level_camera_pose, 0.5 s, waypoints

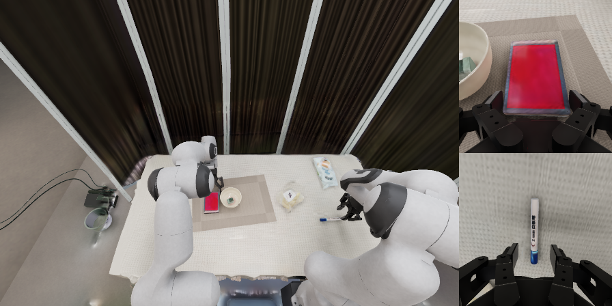R 532 978 409, -24 97 -1, 4 0 -100, 42. L -132 1047 559, 3 70 -71, -100 2 -2, 85. Camera 1067, -2 77 64, 100 3 0
R633744352476597499504500400042 L467762390503570429400502498085

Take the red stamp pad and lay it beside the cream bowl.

L463762391499570429400500502085
